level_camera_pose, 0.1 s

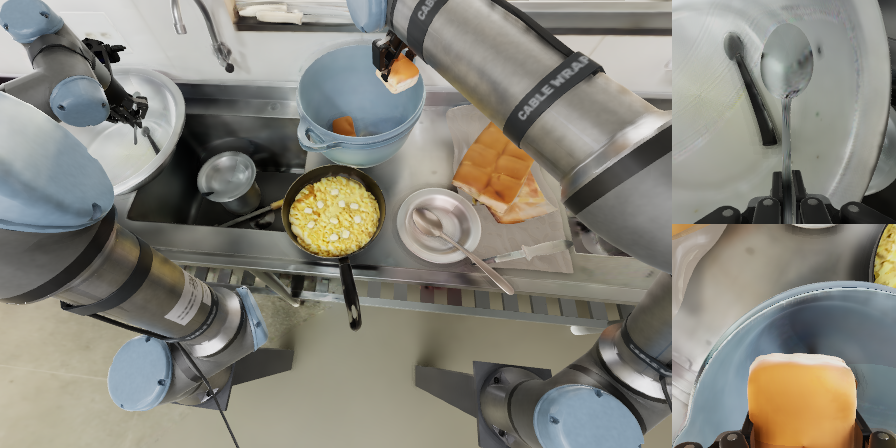R 108 477 579, -5 100 7, -84 0 -55, 60. L -551 569 546, -17 96 21, 96 11 25, 9. Camera 763, -5 91 40, 100 6 0
R527619395495600507416500445060 L362642387483596521596511525009

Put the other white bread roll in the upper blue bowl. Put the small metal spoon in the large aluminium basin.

R515640407495600507416500445060 L336648395488598518585501552000
